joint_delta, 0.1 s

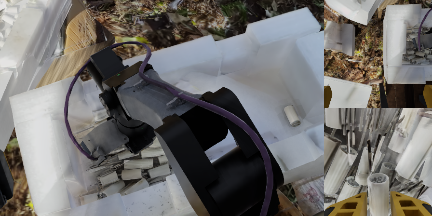R joints 15 124 81 -42 0 -92, 393 -47 45, 7 3 -100, 95 29 7, 20. L joints 13 78 98 -83 7 11, 279 193 378, 47 -1 -88, 0 -100 2, 93. Camera 67 8 887, 40 -14 -91, -33 -94 0

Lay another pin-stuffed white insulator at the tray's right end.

R456404462487495484496
